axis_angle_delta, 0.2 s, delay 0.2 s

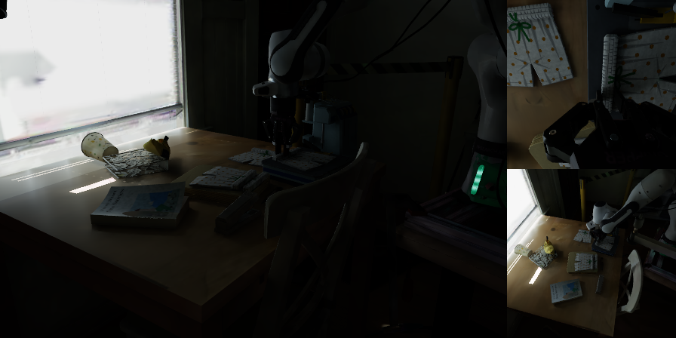R 501 261 73, 0 0 -100, -98 -19 0, 27. Camera -438 1104 449, 75 -58 -33, -62 -79 0

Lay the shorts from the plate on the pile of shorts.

position: -0.1 0.0 1.8; rotation: -0.25 -0.02 -0.97 0.4; gripper: 3.8
